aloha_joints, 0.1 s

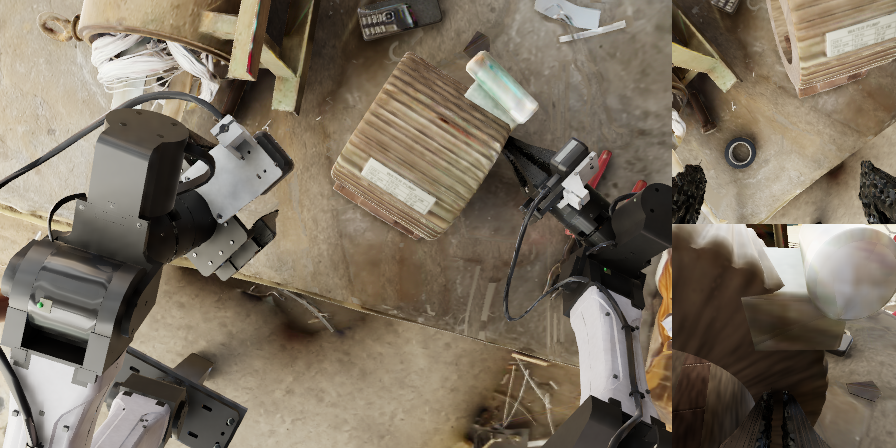R joints 3 131 79 29 -70 -22, 506 -25 115, 27 95 -15, 96 -28 -1, 8. L joints 11 78 94 -78 17 28, 299 217 300, 48 -21 -85, -37 -93 1, 79. Camera 285 122 967, 4 0 -100, 47 -88 2
[0.187, 1.367, 1.642, -1.363, 0.302, 0.484, 0.84, 0.051, 2.294, 1.383, 0.502, -1.222, -0.377, 0.09]

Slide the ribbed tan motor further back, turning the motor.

[0.187, 1.367, 1.642, -1.363, 0.302, 0.484, 0.84, 0.142, 2.354, 1.535, 0.307, -1.263, -0.487, 0.09]
